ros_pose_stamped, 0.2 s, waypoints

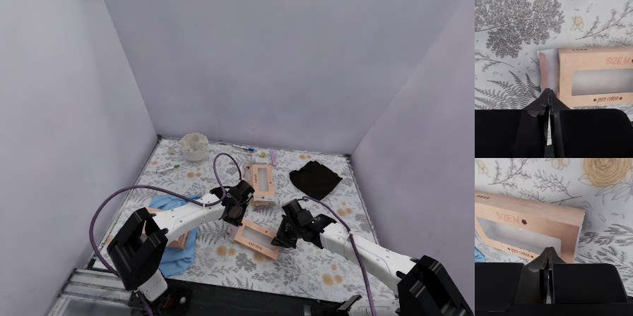R 216 -78 48, 23 31 -92, -29 -88 -37, 0. L 267 78 68, 32 -18 -93, -32 -95 8, 0. Camera -42 64 805, 66 4 -75, 10 -99 3
right_pose: {position: {x: 0.2158, y: -0.0784, z: 0.0480}, orientation: {x: -0.966, y: 0.164, z: -0.088, w: 0.177}}
right_gripper: {position: 0.0000}
left_pose: {position: {x: 0.2669, y: 0.0781, z: 0.0680}, orientation: {x: 0.971, y: -0.151, z: 0.175, w: 0.066}}
left_gripper: {position: 0.0000}

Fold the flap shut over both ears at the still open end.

right_pose: {position: {x: 0.2078, y: -0.0893, z: 0.0373}, orientation: {x: -0.972, y: 0.168, z: -0.074, w: 0.144}}
left_pose: {position: {x: 0.2672, y: 0.0783, z: 0.0699}, orientation: {x: 0.967, y: -0.150, z: 0.165, w: 0.122}}
left_gripper: {position: 0.0300}
